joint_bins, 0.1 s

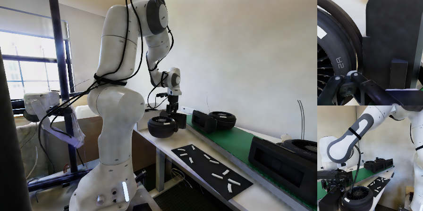R joints 18 10 15 -125 -3 135 99, 463 305 115, -1 2 -100, 89 45 0, 78. Camera -75 -438 381, 48 85 -20, 87 -49 1

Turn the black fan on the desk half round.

128 130 128 128 128 129 129 186
